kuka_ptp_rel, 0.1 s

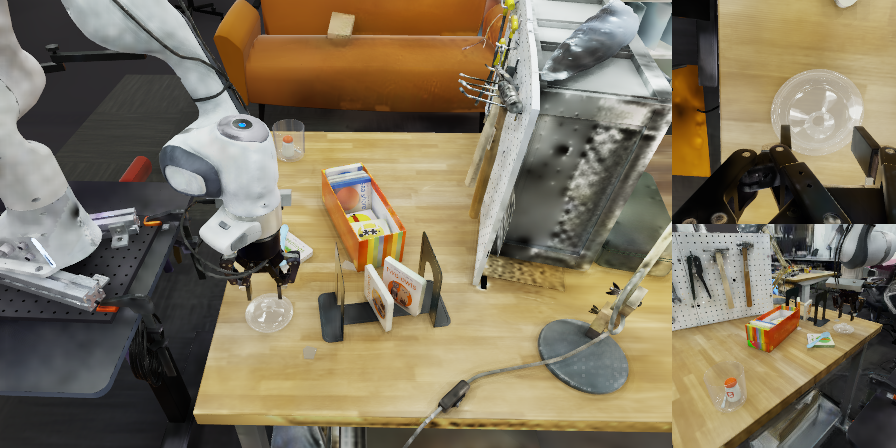R joints 1 17 -15 -144 6 161 65, 444 -122 69, -1 -3 -100, 100 9 -1, 51. Camera 595 -657 724, -2 74 -67, 100 3 0

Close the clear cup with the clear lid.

PTP_REL {A1 0.14, A2 0.02, A3 -0.21, A4 0.14, A5 -0.32, A6 -0.35, A7 0.20}
GRIP(52.3)
